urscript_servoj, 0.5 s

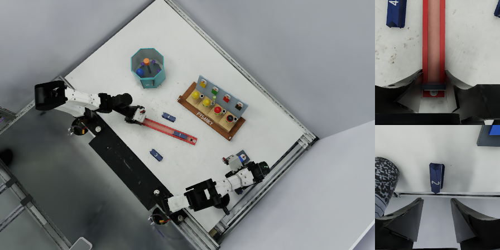R joints -23 117 90 -72 2 -100, 311 -482 63, -15 3 -99, 97 -21 -15, 50. L joints -35 74 16 14 23 20, 193 100 19, 31 -70 -64, -91 -41 1, 40. Camera 116 -321 1487, 15 16 -98, 72 -70 0
servoj([-0.4038, 2.0383, 1.5697, -1.2644, 0.0407, -1.7485]) # right
rq_move(112) # right
servoj([-0.6188, 1.2945, 0.2842, 0.2468, 0.4020, 0.3434]) # left
rq_move(141) # left

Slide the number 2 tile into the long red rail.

servoj([-0.4076, 2.0420, 1.4993, -1.1911, 0.0388, -1.7497]) # right
rq_move(111) # right
rq_move(255) # left
